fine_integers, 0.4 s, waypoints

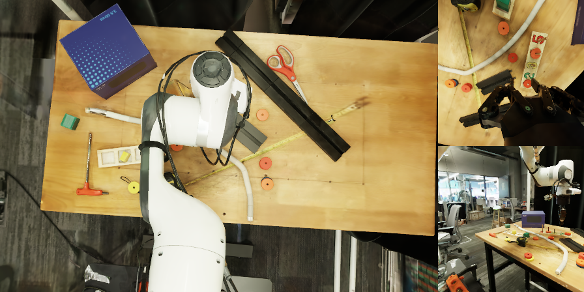R 723 -12 105, 1 3 -100, 85 53 2, 47. Camera 547 -51 1023, 6 1 -100, 12 -99 0
72275,-1167,10534,-15248,-27403,-449,4704

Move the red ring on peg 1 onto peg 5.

78898,-3670,8782,-16829,-26534,-13,4753
